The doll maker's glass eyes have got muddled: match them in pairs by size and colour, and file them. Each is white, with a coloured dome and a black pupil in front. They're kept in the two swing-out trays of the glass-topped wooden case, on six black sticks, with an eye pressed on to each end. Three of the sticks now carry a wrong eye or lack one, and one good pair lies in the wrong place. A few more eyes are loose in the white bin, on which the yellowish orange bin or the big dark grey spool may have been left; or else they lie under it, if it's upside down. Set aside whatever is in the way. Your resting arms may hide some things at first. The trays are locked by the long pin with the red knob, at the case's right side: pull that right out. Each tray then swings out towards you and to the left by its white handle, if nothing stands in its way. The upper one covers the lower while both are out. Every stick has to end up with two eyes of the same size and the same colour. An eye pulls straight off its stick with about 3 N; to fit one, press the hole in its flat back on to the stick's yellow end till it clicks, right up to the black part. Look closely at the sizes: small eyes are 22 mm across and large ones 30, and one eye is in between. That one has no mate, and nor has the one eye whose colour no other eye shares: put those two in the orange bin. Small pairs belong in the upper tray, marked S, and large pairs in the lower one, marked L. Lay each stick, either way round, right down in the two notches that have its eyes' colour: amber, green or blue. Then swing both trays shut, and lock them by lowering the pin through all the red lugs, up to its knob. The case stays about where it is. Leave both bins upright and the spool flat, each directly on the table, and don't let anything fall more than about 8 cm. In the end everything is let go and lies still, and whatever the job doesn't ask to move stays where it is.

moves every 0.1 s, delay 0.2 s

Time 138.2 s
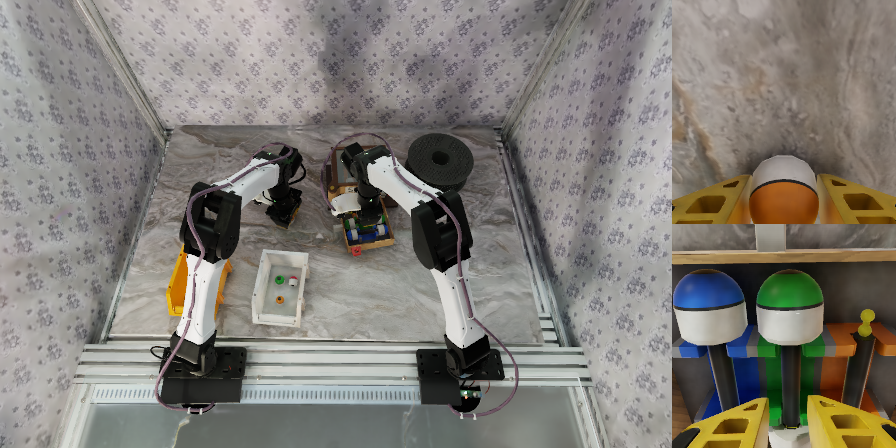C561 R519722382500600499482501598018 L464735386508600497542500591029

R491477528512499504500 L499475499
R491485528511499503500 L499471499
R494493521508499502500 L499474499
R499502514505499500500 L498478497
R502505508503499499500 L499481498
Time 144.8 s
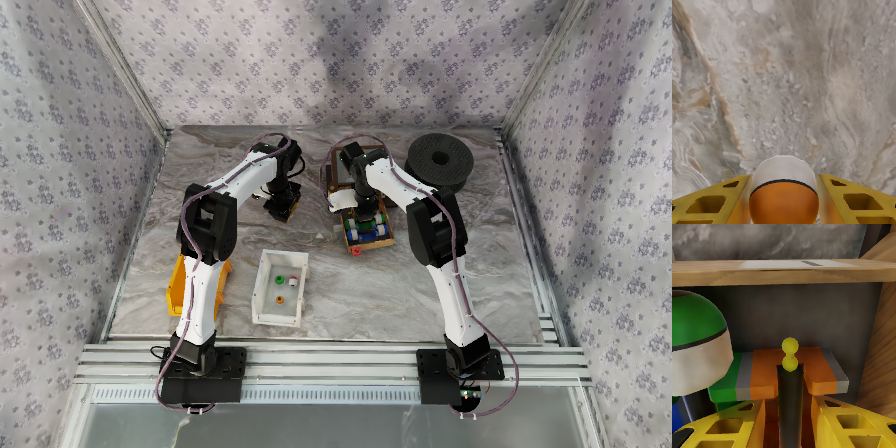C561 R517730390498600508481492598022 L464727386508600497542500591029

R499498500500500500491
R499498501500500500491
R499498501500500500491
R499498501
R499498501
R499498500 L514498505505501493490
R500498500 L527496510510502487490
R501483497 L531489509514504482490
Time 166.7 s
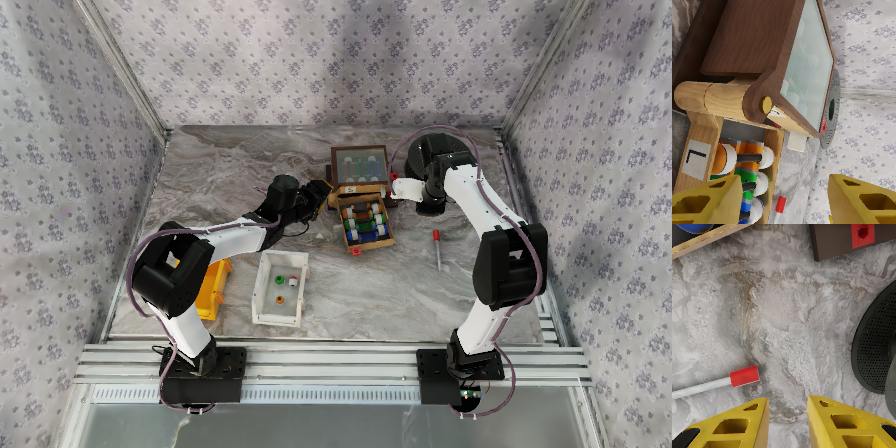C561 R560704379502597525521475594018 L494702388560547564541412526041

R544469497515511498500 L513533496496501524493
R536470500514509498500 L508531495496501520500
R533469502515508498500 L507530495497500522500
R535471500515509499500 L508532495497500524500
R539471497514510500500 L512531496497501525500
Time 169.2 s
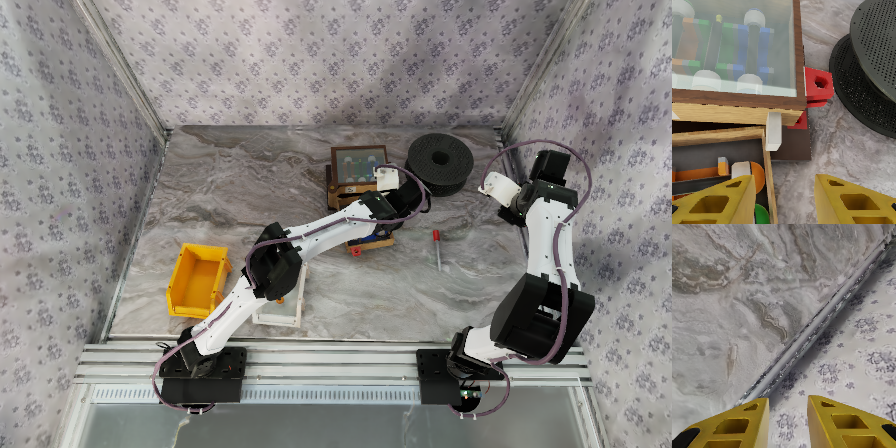C561 R606691369519586547558452566018 L534706390507565576599486503027

L489530495497499516500
L488528497497498514500
L488527499498498513500
L488526502498498512500
L487528502498498512500
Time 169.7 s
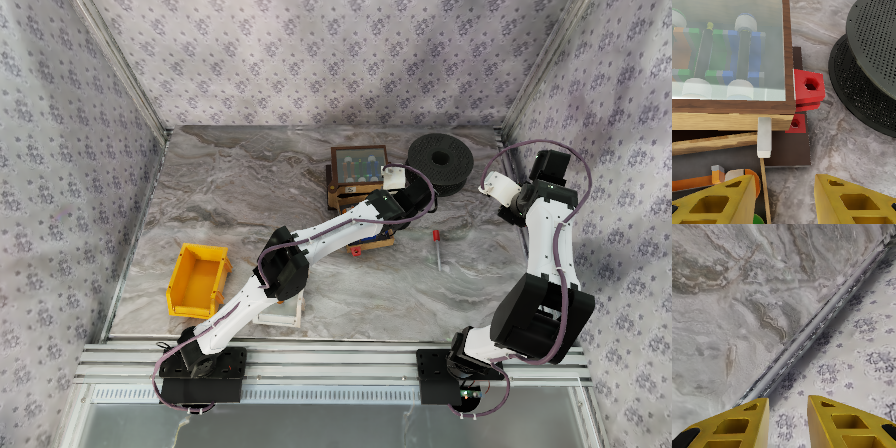C561 R606691369519586547558452566018 L536706391505564577599490502027

L488528503498498512500
L487528504498497511500
L487528503497497511500
L485530501497497512500
L485530500496497512500
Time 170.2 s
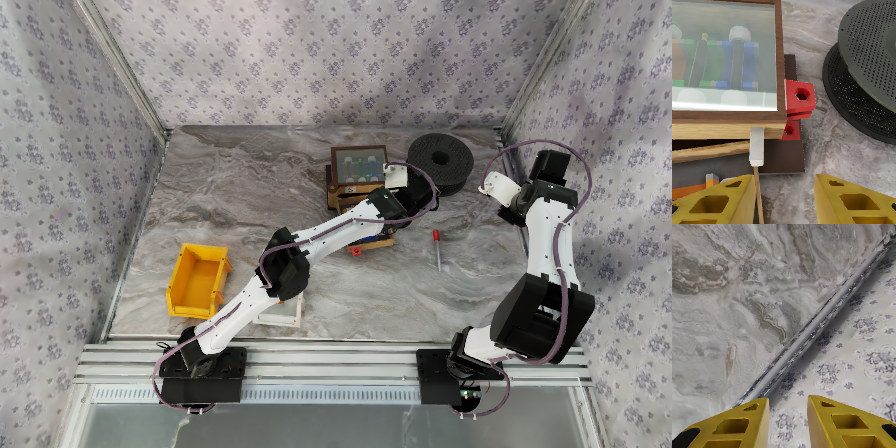C561 R606691369519586547558452566018 L536705393506563578599489501027

L485532498496497512500
L486532498496497512500
L486530497496498511500
L489520497497498508500
L493507498499499504500
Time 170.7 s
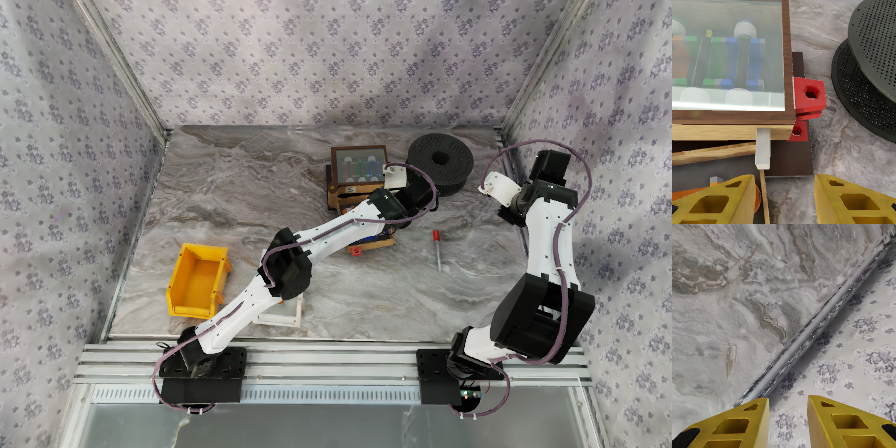C561 R606691369519586547558452566018 L534711393500564577600496503027

L496502499
L498502499
L499501499
hold
L501497500
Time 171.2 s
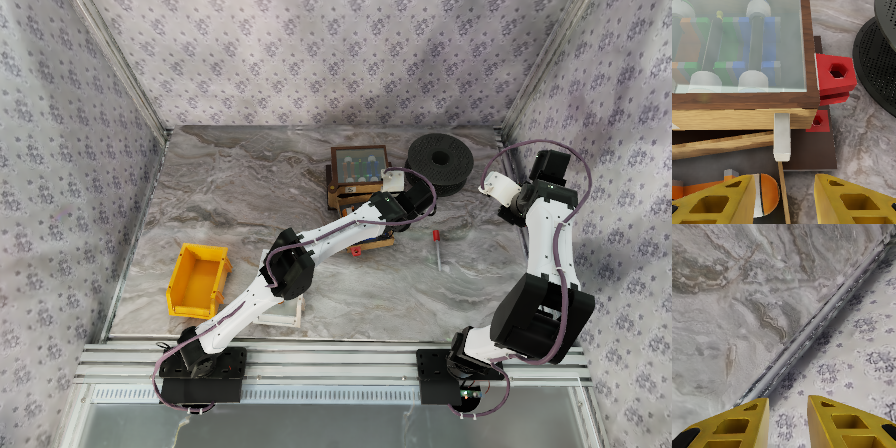C561 R606691369519586547558452566018 L532713392497565576600501504027

L501497500
L501496500
L502494501
L503492501
L503491502
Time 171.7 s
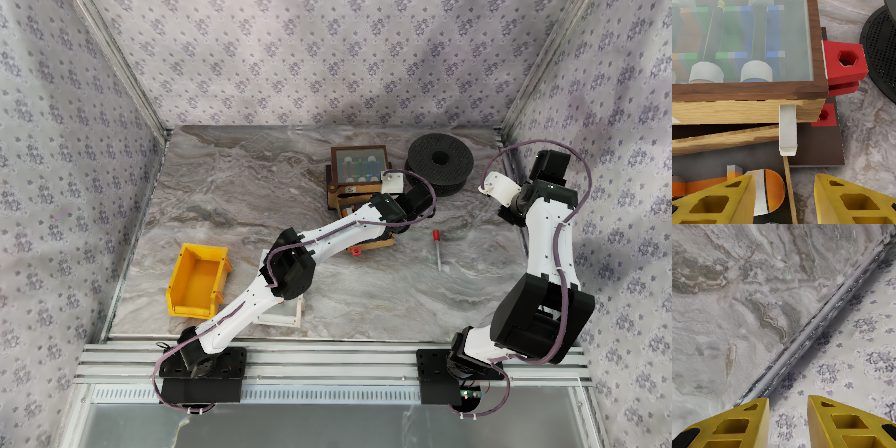C561 R606691369519586547558452566018 L532715392496566575600502504027

L503492502
L503492502
L503492501
L503492501
L503492501
L502492501
L502493501
L504498507500501498500
L505503513499502497500
L503511518499501498500
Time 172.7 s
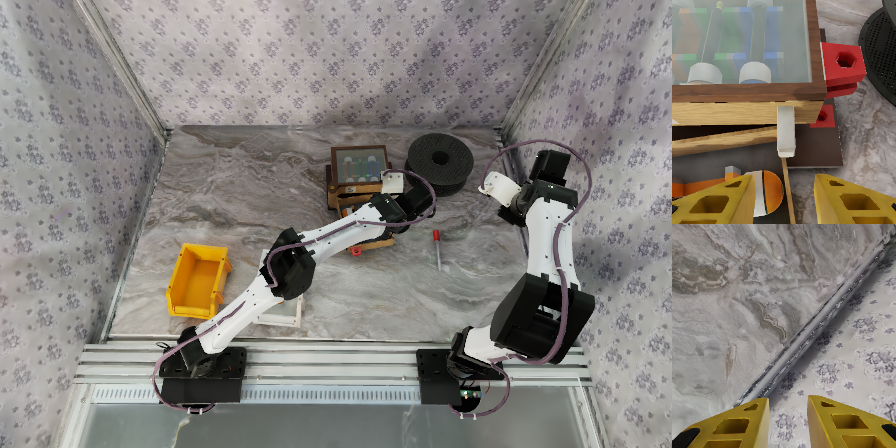C561 R606691369519586547558452566018 L532714393497565576600500504027

L498531518497501502500
L496549515495501506500
L496560511493502509500
L499555505493502508500
L501545500493503506500
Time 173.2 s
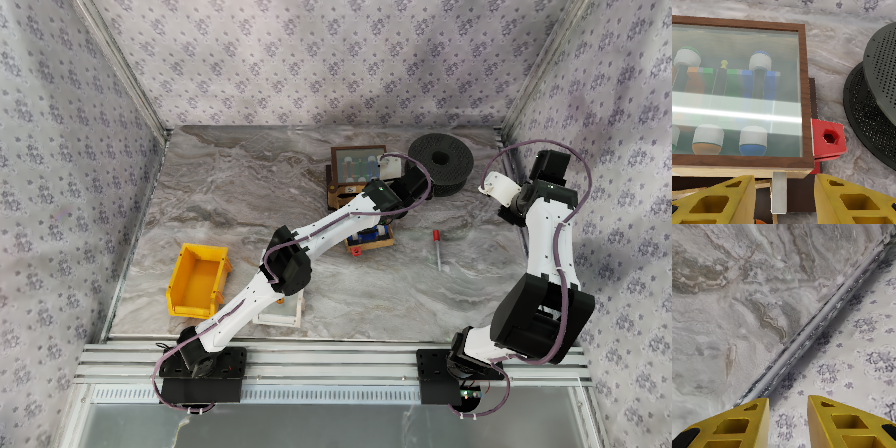C561 R606691369519586547558452566018 L532708401499561579600494506027

L501538495493503506500
L500536494493503506500
L500536494493502506500
L500536494493502506500
L499534494493502506479
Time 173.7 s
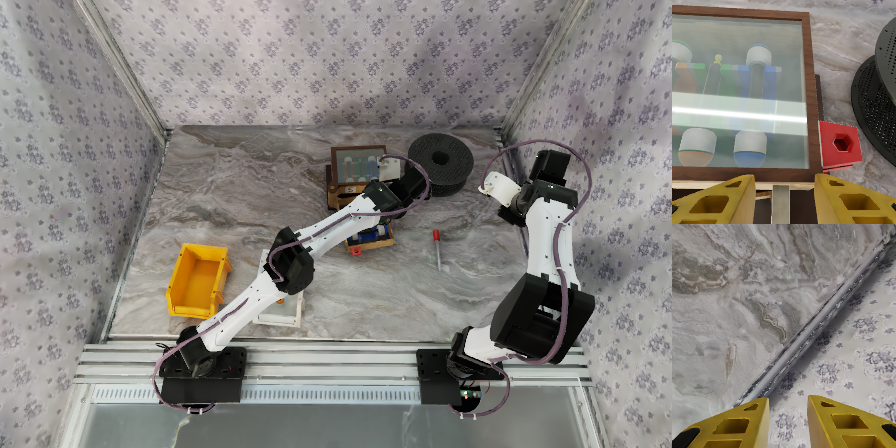C561 R606691369519586547558452566018 L532711403499561579600494505027

L497533494493502506479
L499530495494502505491
L499527497495501504500
L497521498496500503500
L497521497496500503500
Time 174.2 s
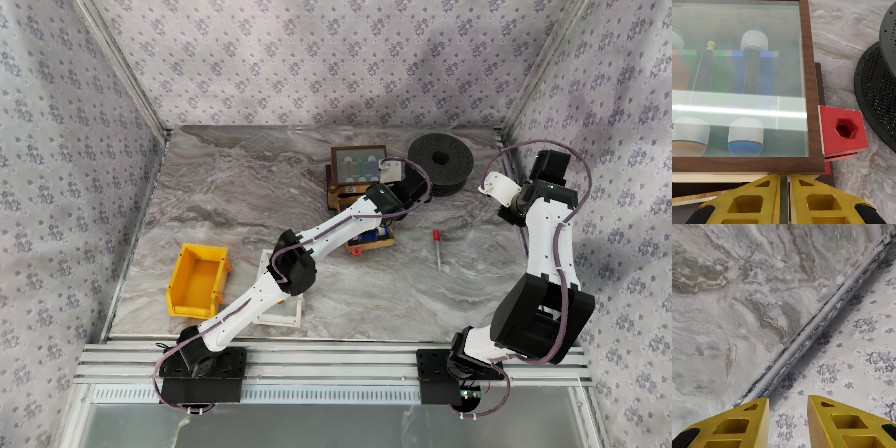C561 R606691369519586547558452566018 L533713402499562578600497504003

L504512497499504499500
L511504496502507495500
L514502492502510494500
L516503489501511494500
L517502481499516496500
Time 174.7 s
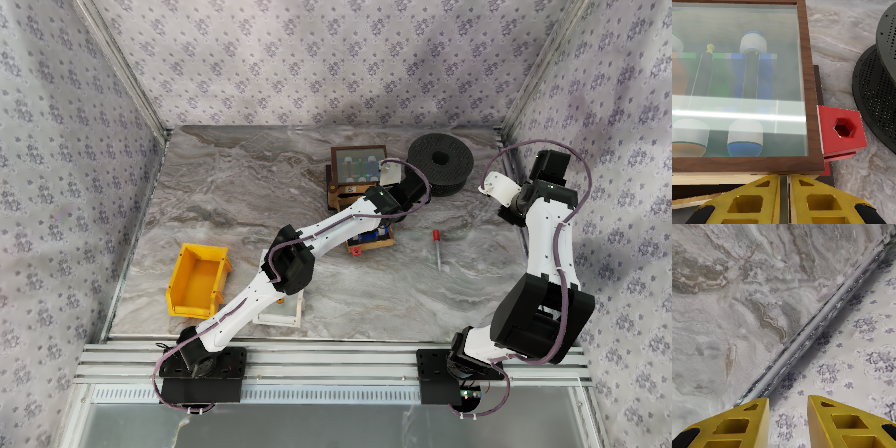C561 R606691369519586547558452566018 L533713402501559581600495502003

L517501474498521496500
L513502468497525498500
L511502464497527500500
L507503463497527501500
L504503463498528503500
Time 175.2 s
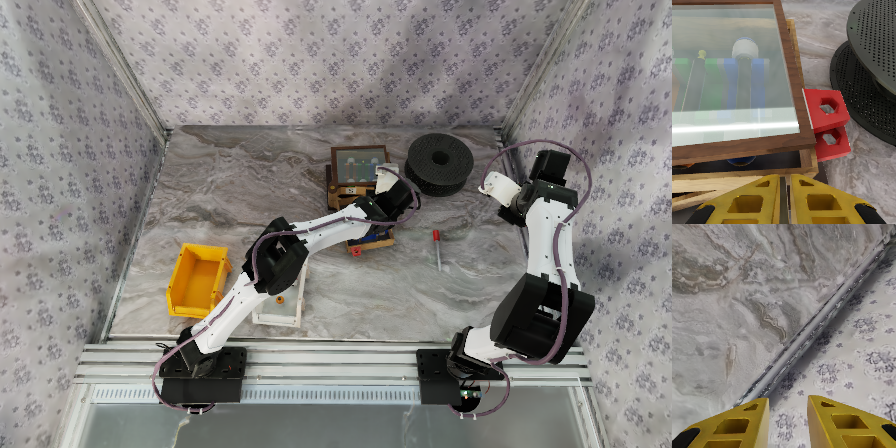C561 R606691369519586547558452566018 L533713397517556581598492485003

L499503462498528503500
L494504463498528504500
L491504462497529504500
L491505461497530505500
L488506461497530505500
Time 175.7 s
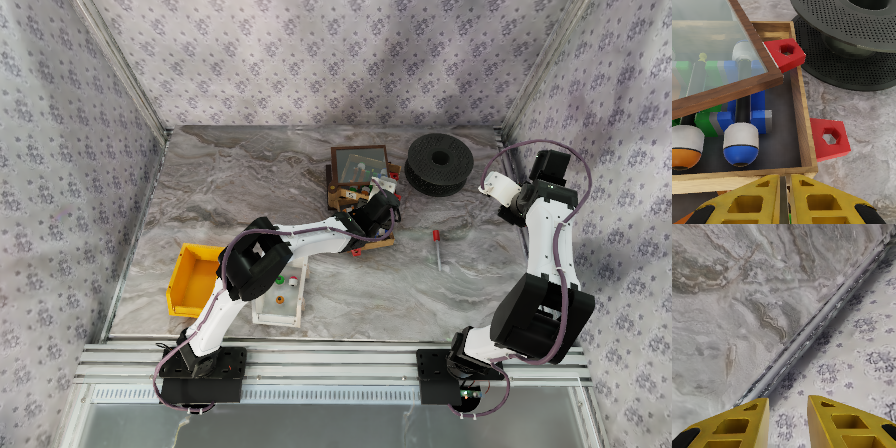C561 R606691369519586547558452566018 L531713386539555574590494456003

L485506462498530505500
L481507462498529506500
L479508463498529506500
L476509464497528507500
L474510465497527507500
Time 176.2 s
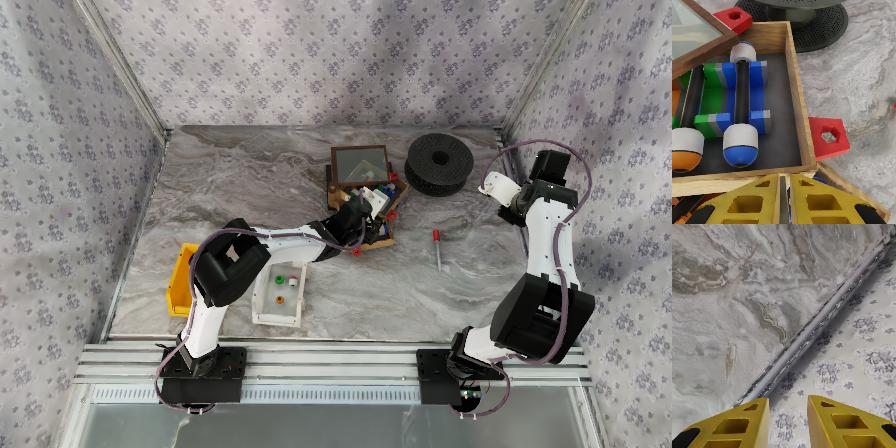C561 R606691369519586547558452566018 L525713376560555558570498429003

L470513466496526508500
L468515467495525508500
L474515473495518508500
L473516475494517509500
L471518476494516510500
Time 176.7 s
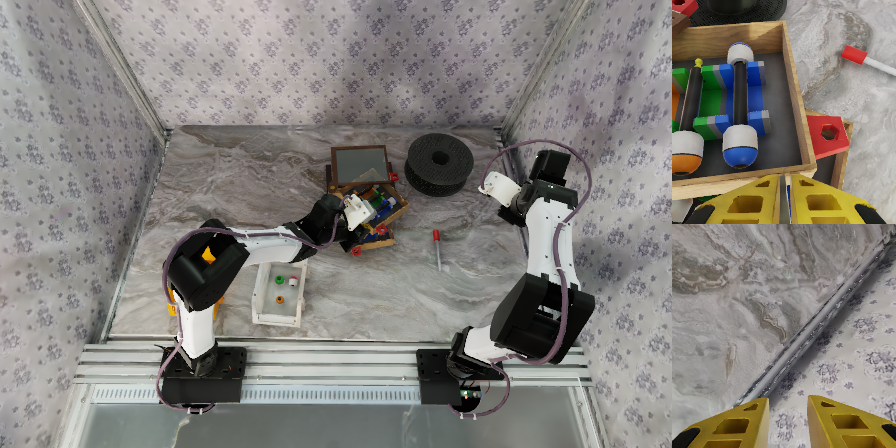C561 R606691369519586547558452566018 L518713369574555538546500411003

L472518477493513510500
L471519478492511510500
L472520480492510510500
L470521481492509511500
L473521482492506511500
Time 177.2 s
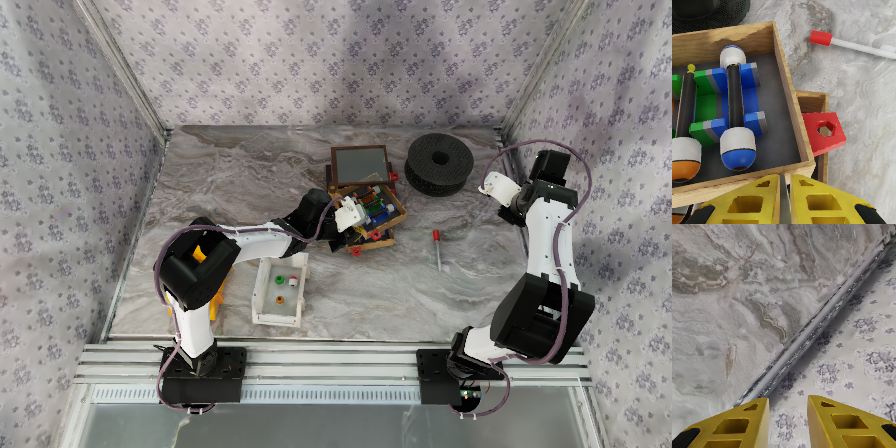C561 R606691369519586547558452566018 L514713366580554525529502404003

L473520485493503511500
L473521488493501511500
L472521490493500511500
L471521492493499512500
L471521493493497512500
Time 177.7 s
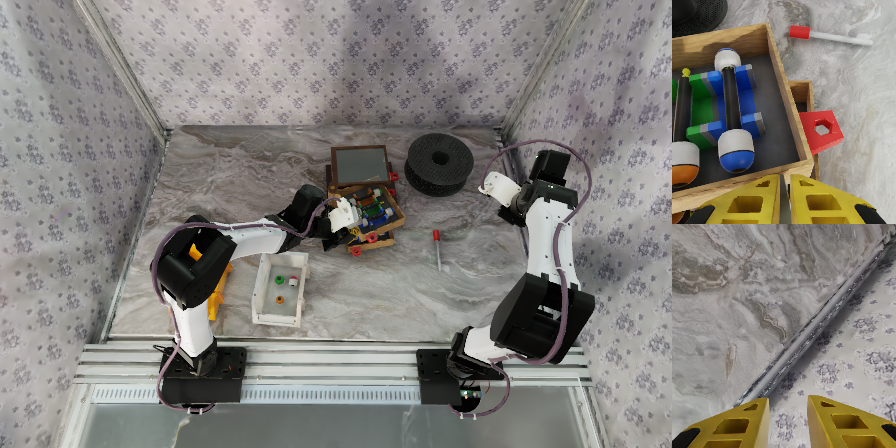C561 R606691369519586547558452566018 L512713365582554518519503402003

L472520494493496512500
L474521495493494512500
L475521495493494512500
L475521496493493512500
L476520495493493512527
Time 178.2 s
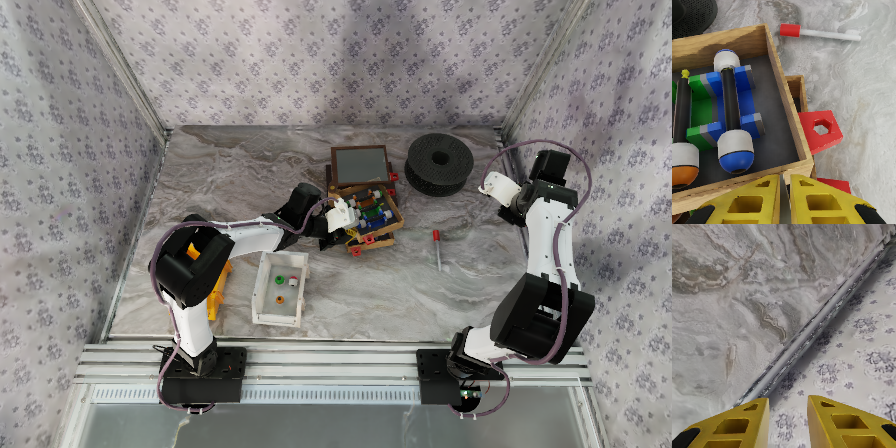C561 R606691369519586547558452566018 L511713364583554514515504401003

L476521495493493512527
L476520497493492512515
L489502501499496505500
L504485506504499499500
L509480506506501496500
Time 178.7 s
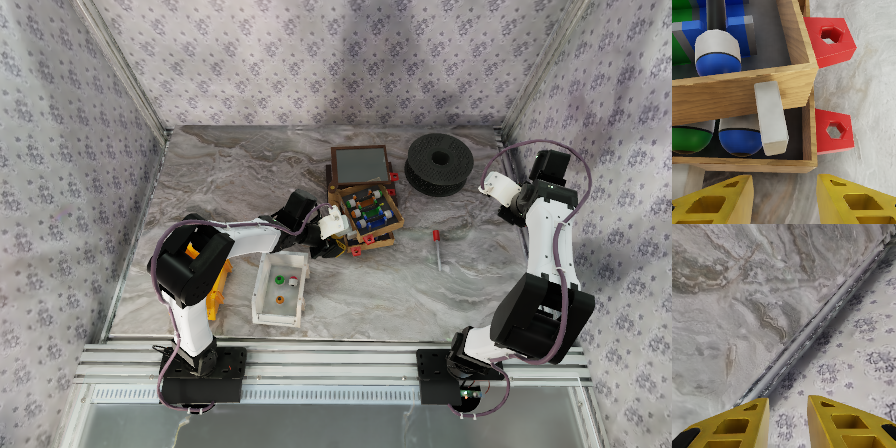C561 R606691369519586547558452566018 L502724361572568513522495403030

L510478506506502495500
L511478506506502494500
L510479506506502494500
L509482505505501495500
L507488504503501496500
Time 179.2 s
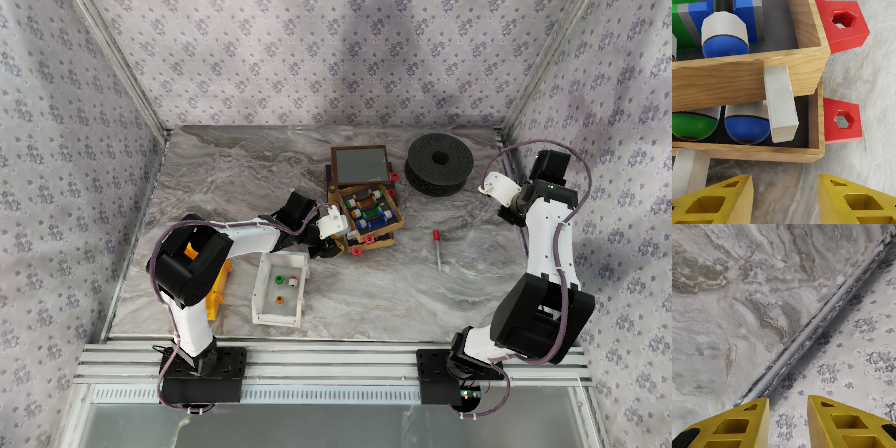C561 R606691369519586547558452566018 L502723363572568515523497403030

L505493502502501497500
L503497500
L502499499
L502500498
L501501497
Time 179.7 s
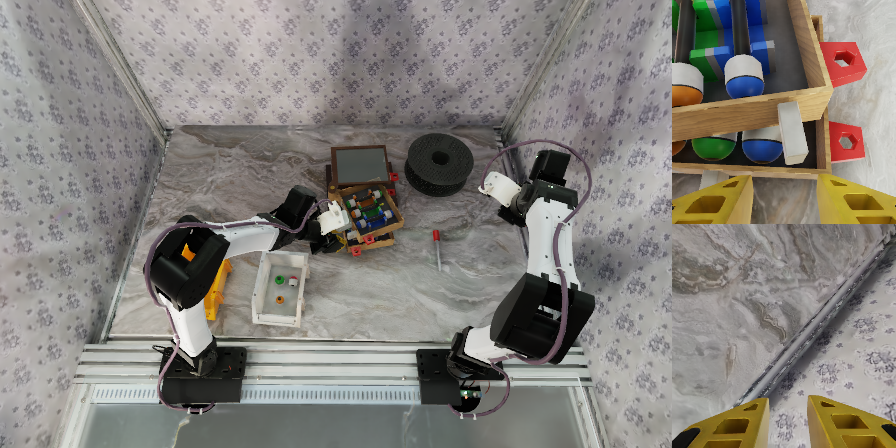C561 R606691369519586547558452566018 L503719364574565517523500403030

L501501497
L500502497
L500502498
L500502498
L499502498
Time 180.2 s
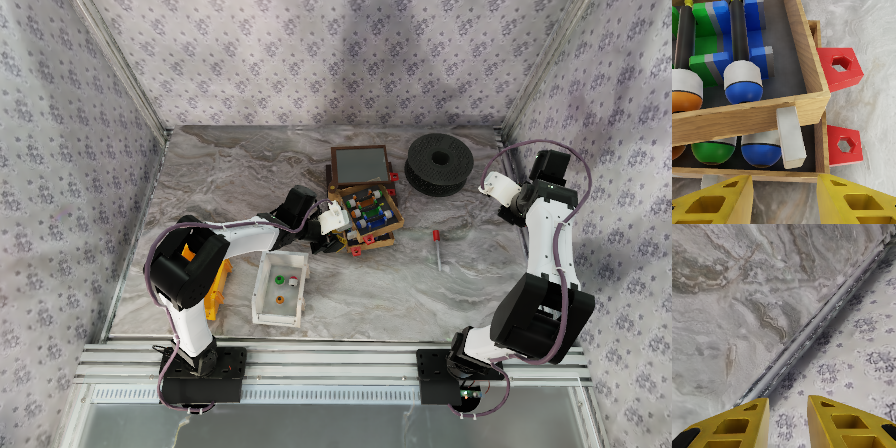C561 R606691369519586547558452566018 L504719364575564517522500402030

L499502499
L499502499
L499502499
L499502499
L499502499
L499502499
L499502499
L499502499
L499502499
L500502499
L494502494498500502500
L488501489496501503500
L481495487495500503500
L475488487495500504500
L481483495498498508500
L486482504499496512500
L494497507495493518500
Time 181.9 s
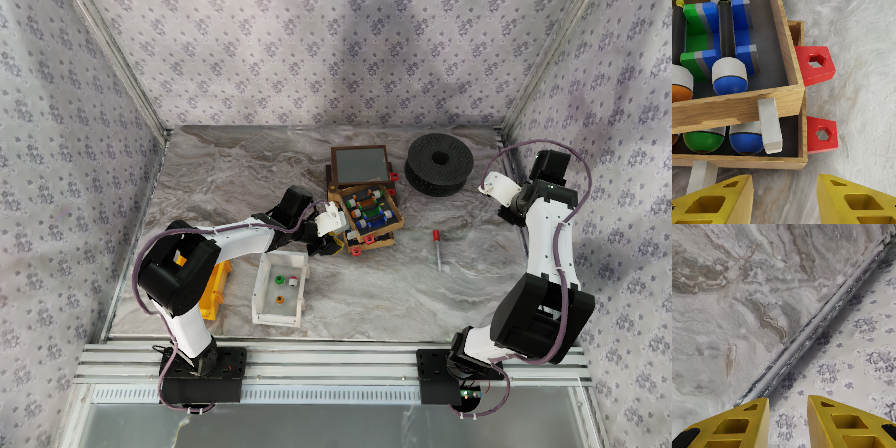C561 R606691369519586547558452566018 L500714360575565515521498402030

L497509508492491523500
L501517504489491528470
L502525500486490533470
L501524499486490535489
L500519499487490535500
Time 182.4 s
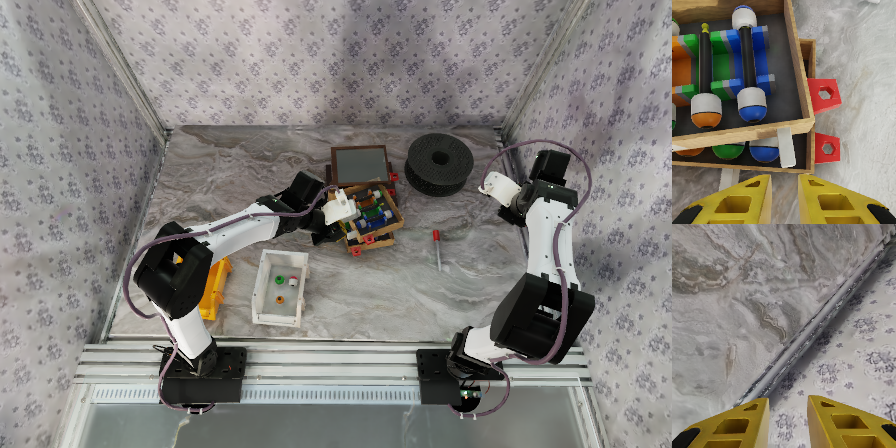C561 R606691369519586547558452566018 L506709364562577515526499403000

L497517499488490533500
L495517499489490532500
L492519497489491530500
L491518497490492529500
L489518497491493526500
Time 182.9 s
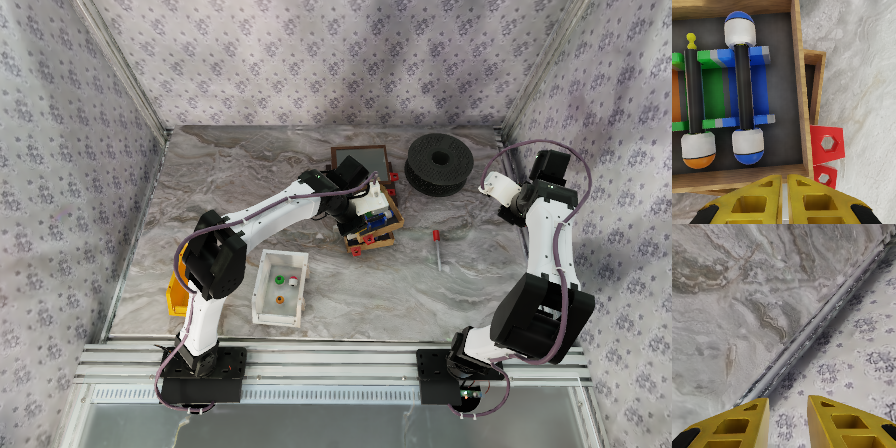C561 R606691369519586547558452566018 L516707366539591512532499405000

L488518496492494524500
L488520497494494521500
L490521499495495519500
L495526504498496514500
L500530508501496510500
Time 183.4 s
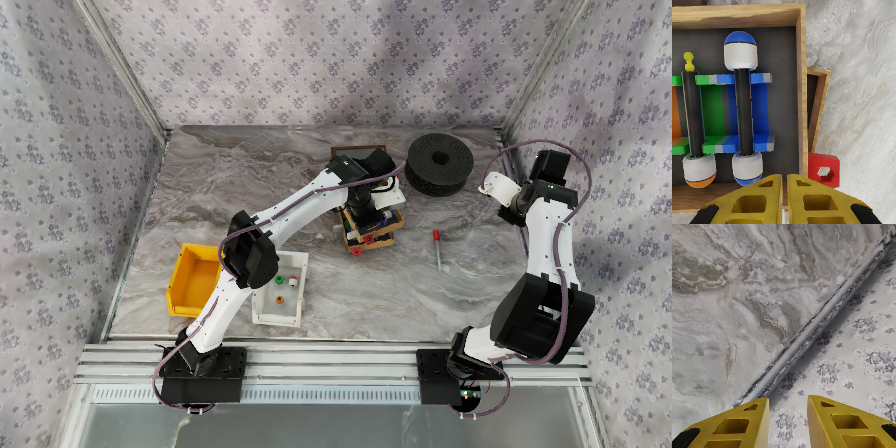C561 R606691369519586547558452566018 L522706368526596509536499407000

L495534506501497508500
L494535505502497507500
L484531504502499506500
L477518504502500506500
L476506498501506503500
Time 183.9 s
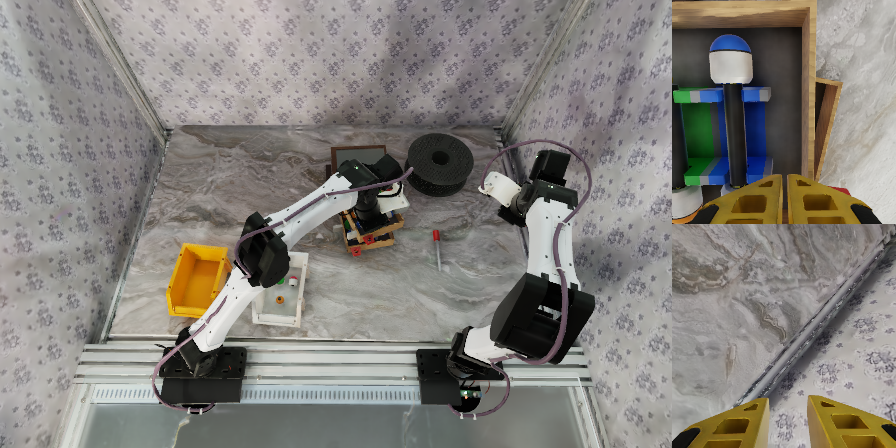C561 R606691369519586547558452566018 L522716369521597509537500407000

L476506493500511503500
L473507490499514504500
L471507490498514505500
L479510492495510508500
L485513492493505511500
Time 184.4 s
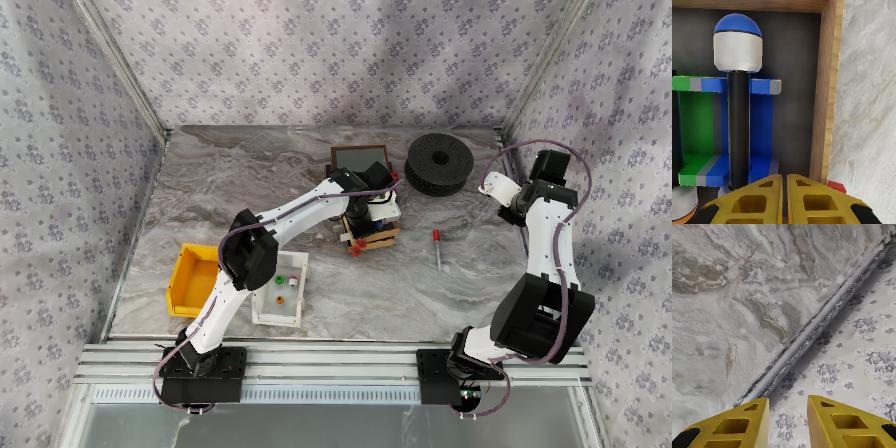C561 R606691369519586547558452566018 L517716365523597508526501404000

L488500495493502510500
L488491495494501509500
L486482495495501508500
L486476494496501507500
L486489494496501507500
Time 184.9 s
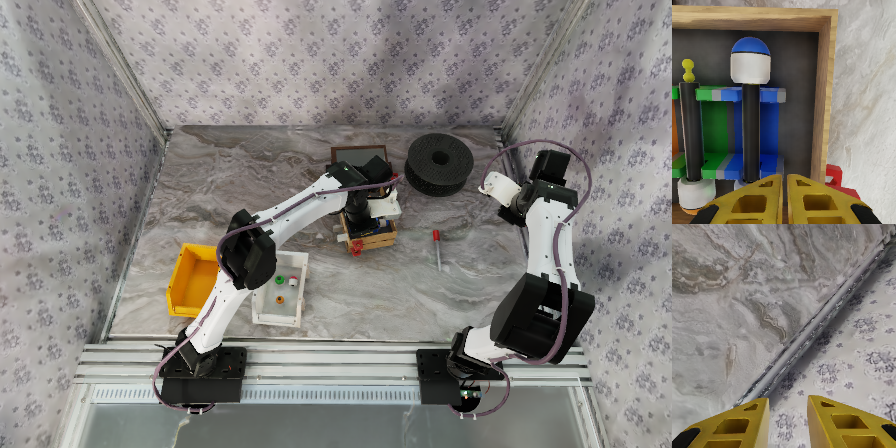C561 R606691369519586547558452566018 L517708366523597507523502403000

L484506493494501509500
L482519492493500511500
L485518494494500510500
L487517496495500508500
L488517498495500508500
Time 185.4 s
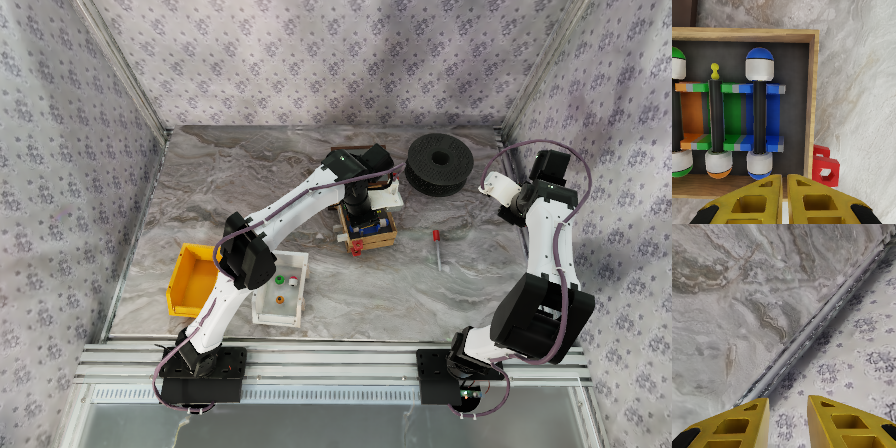C561 R606691369519586547558452566018 L517701365524597508523502403000

L490515498496500507500
L492510499497500505500
L494503500
L496498502
L498497503
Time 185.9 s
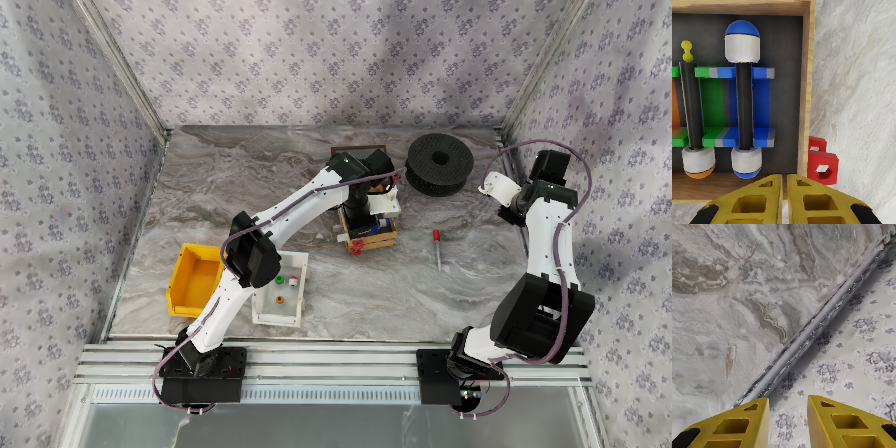C561 R606691369519586547558452566018 L515706363517598502522498402000

L498498504
L499498503
L499499502
L500499502
hold
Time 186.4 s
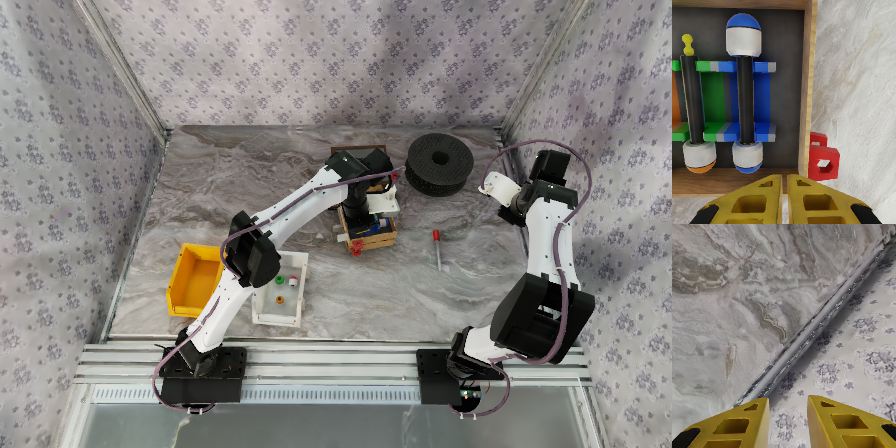C561 R606691369519586547558452566018 L514706364517599502522498402000

hold
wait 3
L494496501502493496500
L488492502504485492500
L478490495503478491500
L478478495506473488500
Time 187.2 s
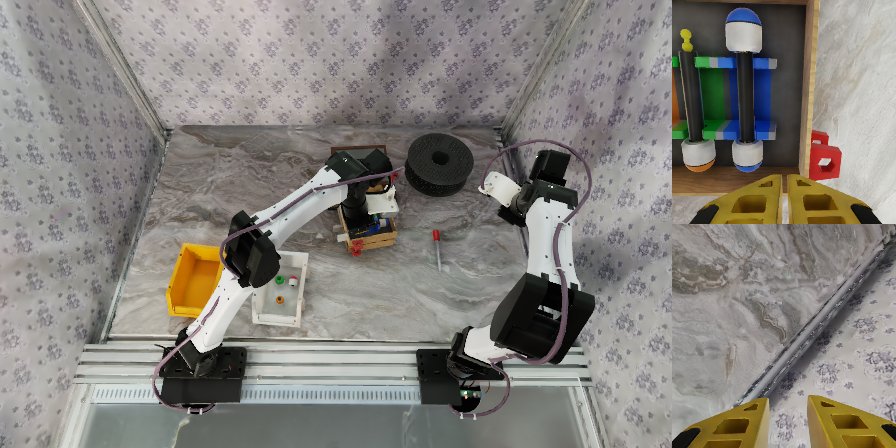C561 R606691369519586547558452566018 L511710362514599500525496403000

R485505499495497500500 L484474496507473487528
R471509498490495500500 L486480496506474489528
R458513497486492499500 L487487496505476491519
R469512494488496500500 L492492499504482493500
R471511493489496500500 L491491498503482493500
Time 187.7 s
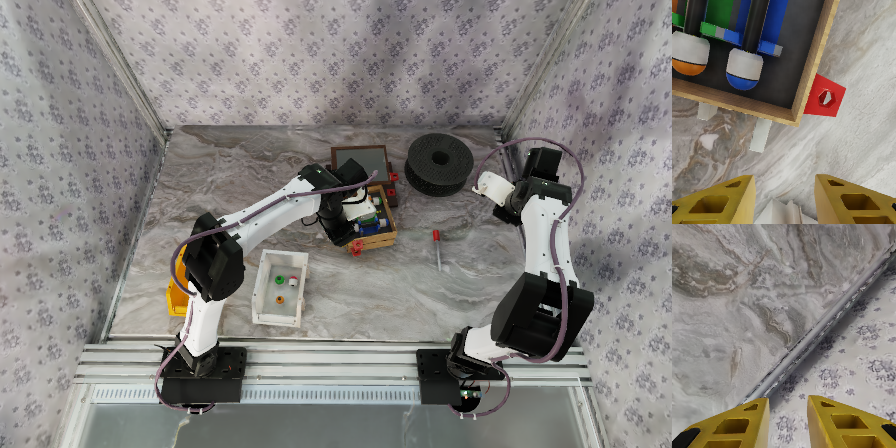C561 R599692371516589543552455573018 L500706357518598506551496414028

R469510495489495500500 L489489497504481493500
R461510498488491499500 L483489493503479493500
R468509497491493500500 L488487496504484493500
R470509495491494500505 L490488497504484493500
R469509495490494500505 L488490495503483493500
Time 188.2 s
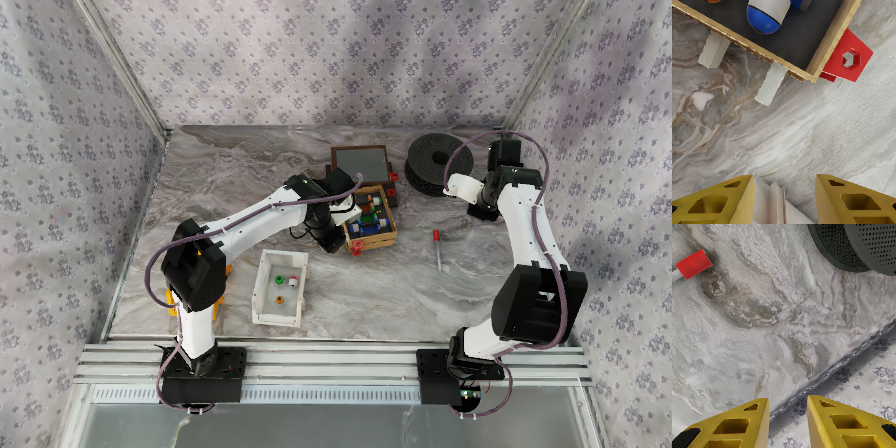C561 R584695372512593534540464584018 L493707354518598508567494426028

R461510498489492500500 L483493491502481494500
R468510496491494500500 L488491495502484494500
R470510494491495500500 L489490495503484493500
R469510493490494499500 L488492494503483493500
R461510496489491499500 L482494489502481494500
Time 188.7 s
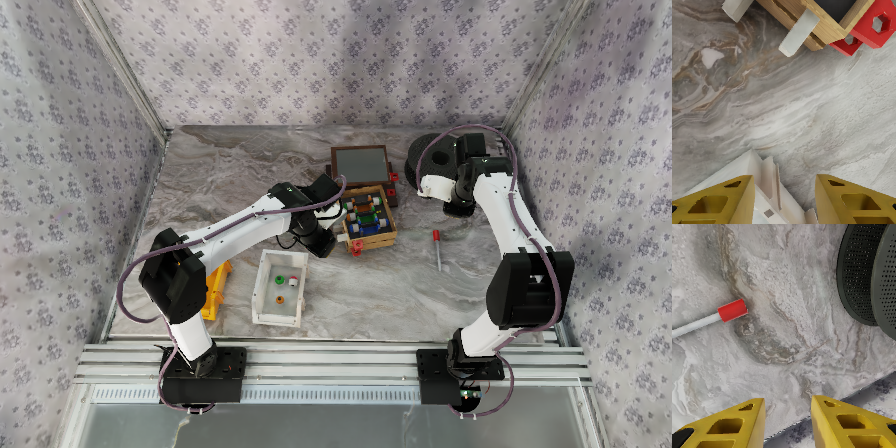C561 R572697374508596528529471591022 L487706350519598511578492438028

R469510495490494500500 L488492495503485494500
R471510492490495500500 L489492496503485494500
R469510490489494501500 L488494495502484494500
R460510491487492502500 L484496490501482494500
R464510490488492502500 L487494492502485494500
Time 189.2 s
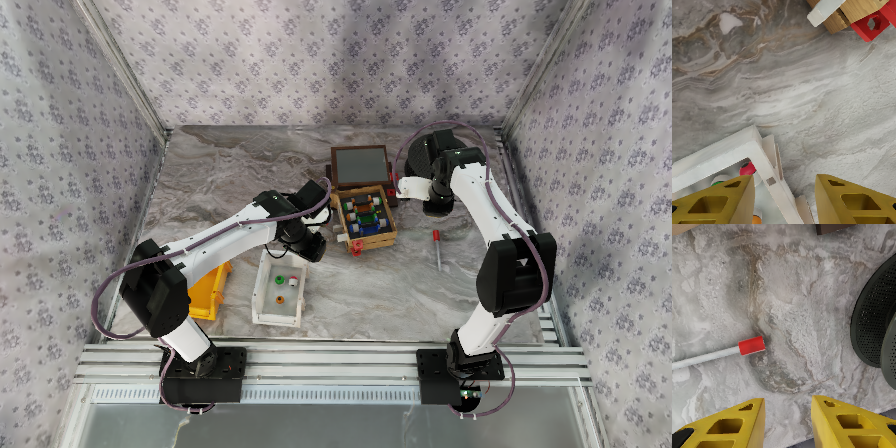C561 R558699376506598521517478596022 L481706346518598512587489452028

R464512489487492502500 L487494492502484493500
R464512487486491501500 L486494492502483493500
R457512488485488501500 L483496490501481493500
R453514487484486501500 L486499490501482494500
R455514486483486500500 L489503490501484494500
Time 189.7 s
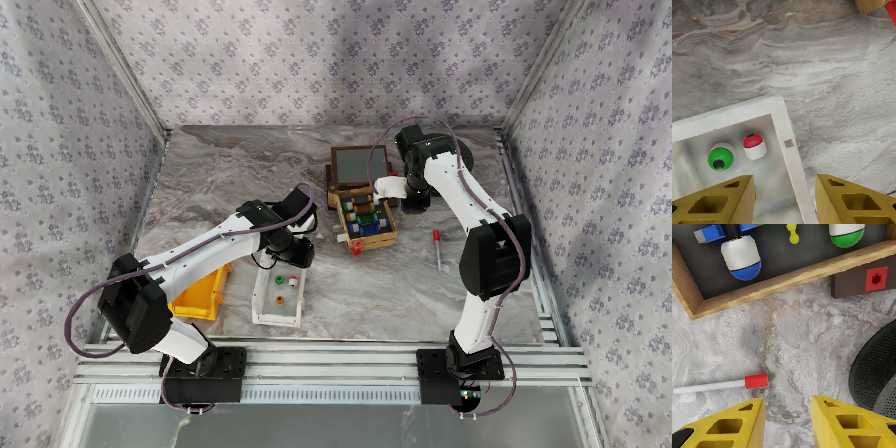C561 R543701379504599513503487599022 L474706341519597513594486469028

R458513486483486499500 L491507491500485495500
R462510488486488500500 L492508493500489496500
R469507489488489500500 L495507496501492497500
R475505489490491500500 L497507498502494498500
R483505489490493500500 L498505499502496497500
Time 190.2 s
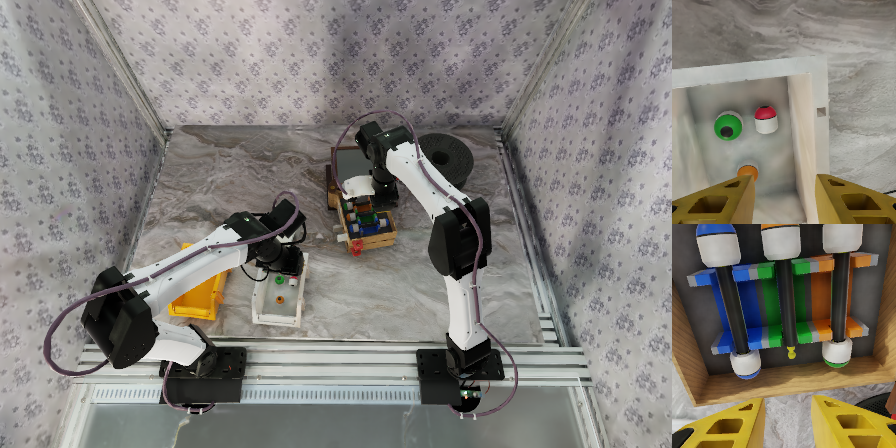C561 R524704382501600505486495599022 L469709337518598511597485482028

R490512487491496500500 L500501500503497497500
R496517486491498500500 L501499501503497497500
R498519487492498500500 L501498502504497497500
R498522488493498500500 L501498502504498497500
R497522491494498500500 L501498502504498497500
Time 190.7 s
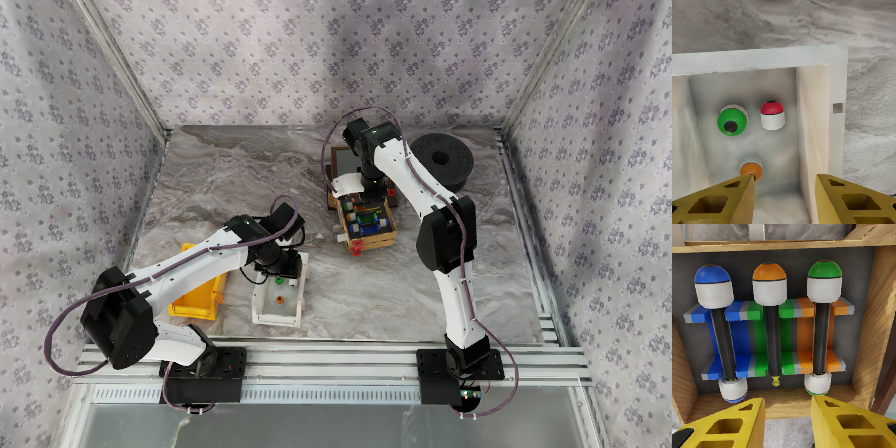C561 R520704383500600504482496598022 L468711336517598511598485484028

R496521493495499501500 L501497502503498497500
R495520494496499501500 L502498502502499498500
R495521493495499501500
R496518492495499501500
R496515492495499501500
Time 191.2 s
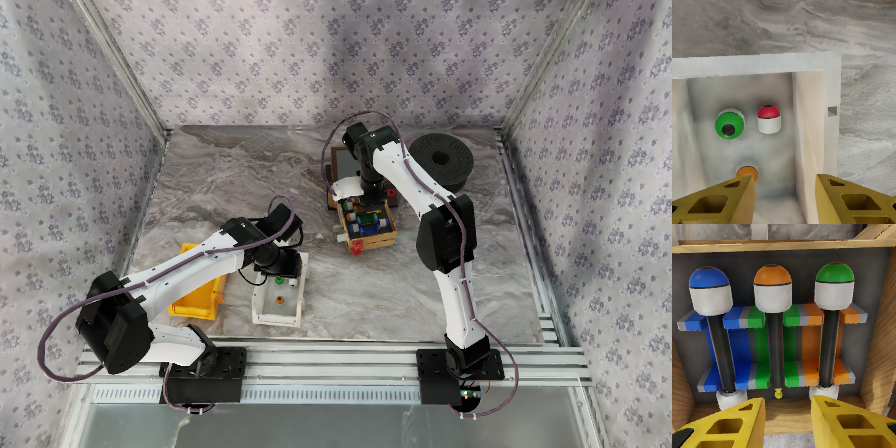C561 R520708383501600503481497598022 L469710337519597514597483486028

R497515491495499500500
R497514490494499500500
R497514490494499500500
R498514489494499500500
R498512490495499500500
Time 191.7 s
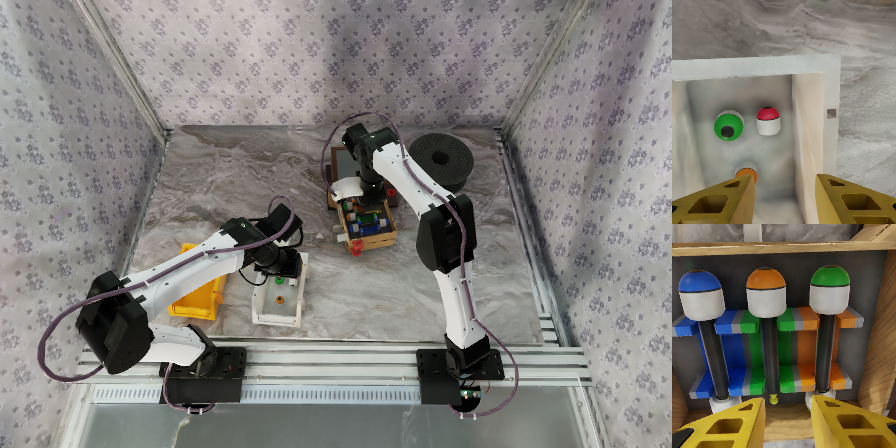C561 R520709384500600504481496598022 L469710337519597514597482486028

R498508493496499500500
R498503498
hold
R500498500
R500497501
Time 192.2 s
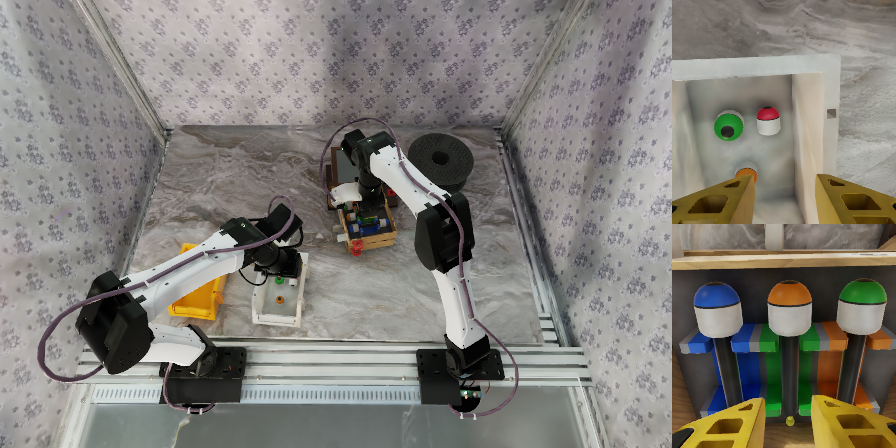C561 R519713381500600499481501598022 L469710337519597514597482486028

R500497501
R500497501
R500497501
R500497501
R500498501
R501498500
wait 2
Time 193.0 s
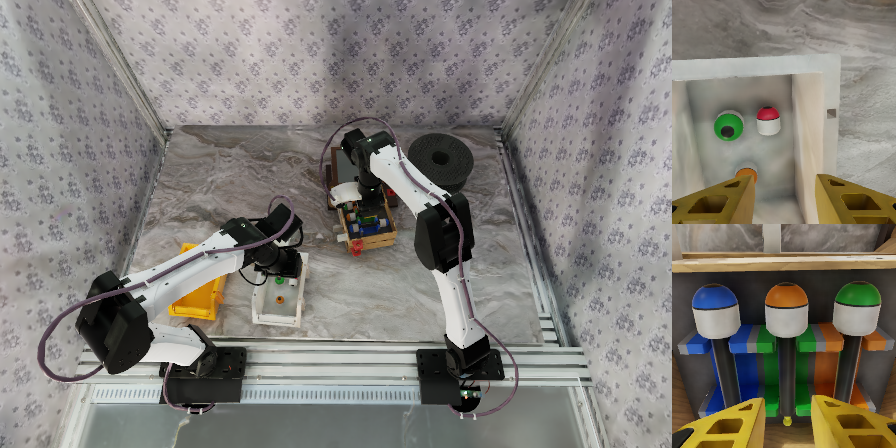C561 R519712382500600499480500598022 L469710337519597514597482486028

hold
hold
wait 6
L500498496498508502500
L501496492497516503500
L502494493497524504500
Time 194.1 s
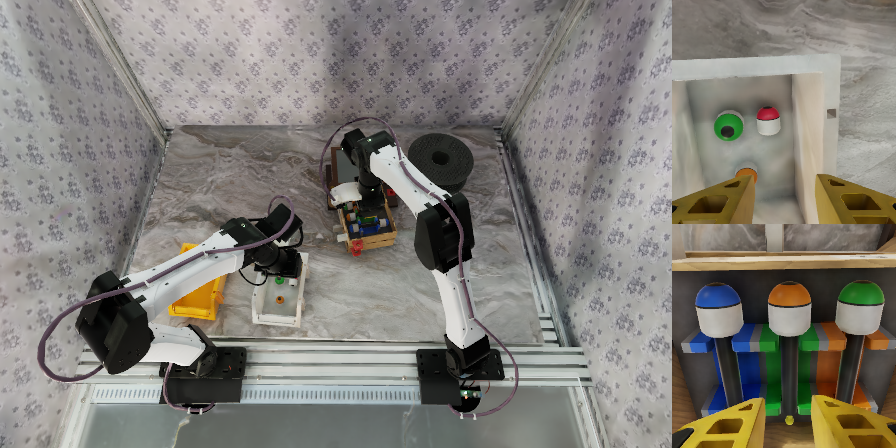C561 R519712381500600499480501598022 L469710337519597514597483485028

L503492495497528504500
L504492497498531504508
L504492496498532503508
L503493497499533503500
L503493497499533502500
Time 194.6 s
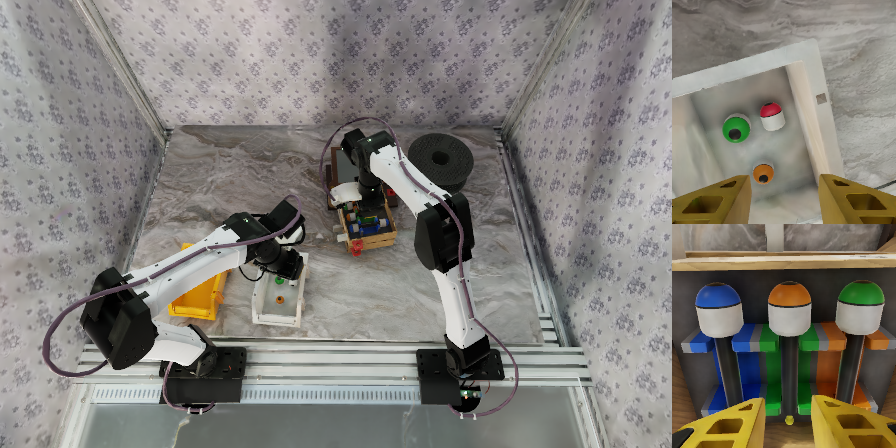C561 R519712381500600499480501598022 L468708336516598510590489457035

L504494499499532502500
L506495501500532501500
L506498501500532502500
L504500500501532502500
L502502500501532503500
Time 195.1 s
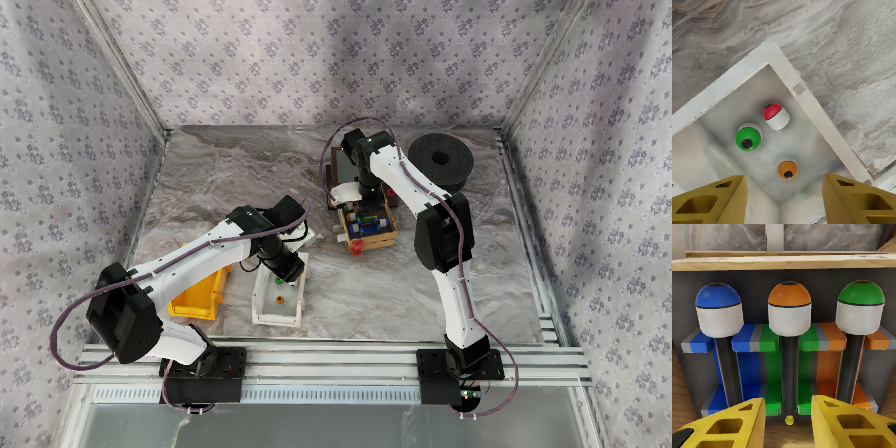C561 R519712381500600499480501598022 L469707337515599508569495428035

L501503500501532504500
L501504500501532505500
L502505500501532506500
L502504500501532505500
L501503500501532505500
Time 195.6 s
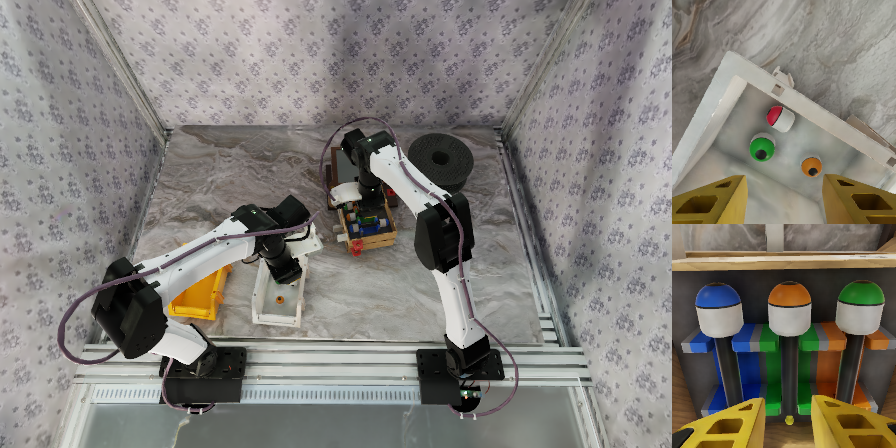C561 R519712381500600499480501598022 L469709337512599505539500408035

L501501501502532505500
L502499502503532504500
L502499503503529504500
L503499503503526503500
L504499502502518502500
